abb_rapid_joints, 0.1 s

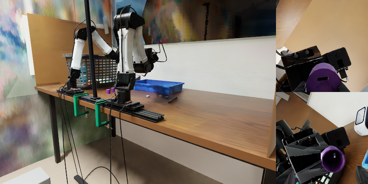R joints 9 92 21 79 -43 62, 336 -77 222, 60 79 10, 50 -28 -82, 54. L joints -16 103 58 24 68 -104, 359 -17 217, 6 -99 -15, 56 -9 82, 25. Camera -519 -792 242, 74 64 -20, 66 -75 0
T_ROB_R: MoveAbsJ [9.4,91.7,20.8,78.5,-42.8,61.6], vmax, fine, tool0;
T_ROB_R: g_MoveTo 53.9;
T_ROB_L: MoveAbsJ [-16.5,103.4,57.6,24.4,68.5,-104.2], vmax, fine, tool0;
T_ROB_L: g_MoveTo 25.2;

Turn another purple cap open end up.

T_ROB_R: MoveAbsJ [10.4,90.6,21.4,77.2,-41.3,62.2], vmax, fine, tool0;
T_ROB_R: g_MoveTo 53.8;
T_ROB_L: MoveAbsJ [-16.0,101.9,57.1,23.9,69.9,-107.6], vmax, fine, tool0;
T_ROB_L: g_MoveTo 19.4;
